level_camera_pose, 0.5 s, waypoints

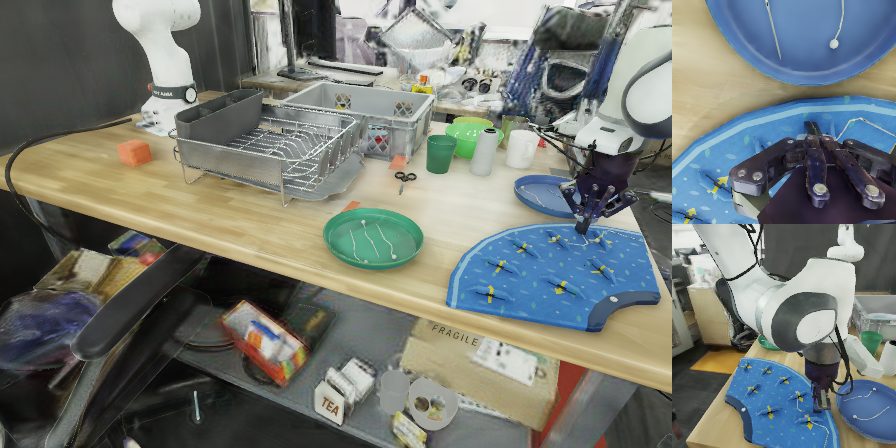R 483 391 613, 0 100 0, 98 -1 -22, 1. Camera 414, 1 54 84, 100 -2 0
R621598403500600500598499478001

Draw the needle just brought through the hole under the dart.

R621597404500600499598499479000
